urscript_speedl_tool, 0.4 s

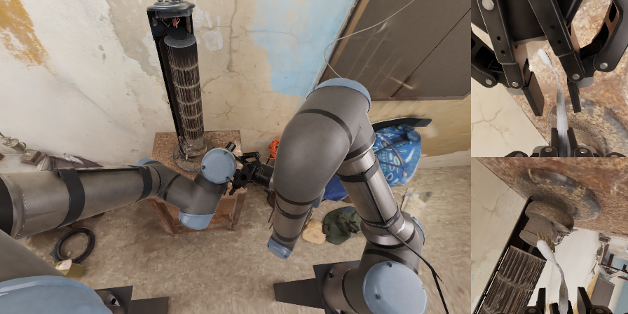R 36 659 400, -81 29 51, -40 37 -84, 32. L 1 643 407, 2 82 58, -56 49 -67, 10. Camera 1303, 6 84 54, 100 -7 0

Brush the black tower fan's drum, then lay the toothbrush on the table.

speedl(in_tool([-0.001, -0.002, -0.057, 0.00, 0.00, -0.01]), a=5) # right
rq_move(140) # right
speedl(in_tool([-0.003, 0.001, -0.003, 0.01, -0.01, -0.01]), a=5) # left
rq_move(254) # left
